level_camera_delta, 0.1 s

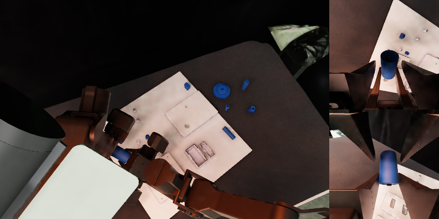R -111 654 154, -76 41 50, 48 -15 86, 30. L -139 629 166, 8 99 13, 49 -15 86, 48. Camera 778, 0 91 42, 100 1 0

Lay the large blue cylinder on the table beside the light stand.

R500500500500500500493 L501506501500500500501
